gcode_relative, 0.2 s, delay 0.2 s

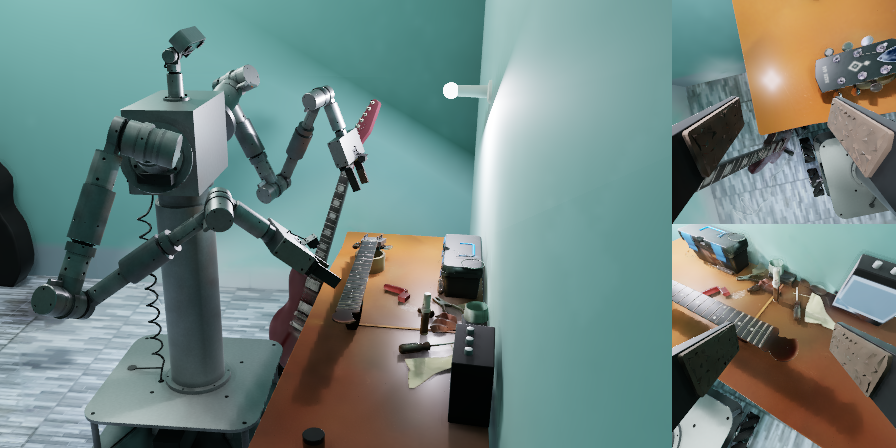R 386 -360 204, 71 28 -64, 40 -91 4, 78. L 408 354 198, 37 -6 -93, -26 -96 -4, 69. Camera 551 -1778 841, -10 93 -34, 99 10 0

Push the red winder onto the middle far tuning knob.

T1 G91 G1 X3.7 Y28.0 Z20.9 A-0.1 B0.6 C7.2 S78.0
T2 G91 G1 X11.2 Y-25.9 Z20.4 A0.9 B3.9 C-3.7 S59.3
